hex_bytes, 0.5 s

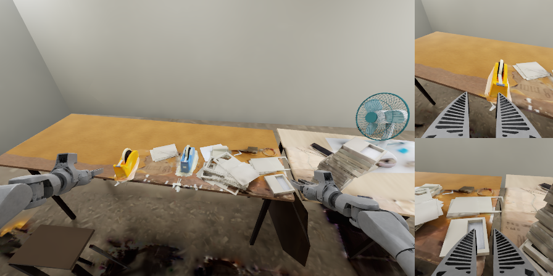R 463 677 564, -10 56 82, 99 1 11, 35. L -525 593 545, -13 61 78, 99 0 16, 59. Base. Camera 758, 1 59 81, 100 -1 0

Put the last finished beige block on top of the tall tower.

81282A8818348157C9B138008008008008008007F0800800800
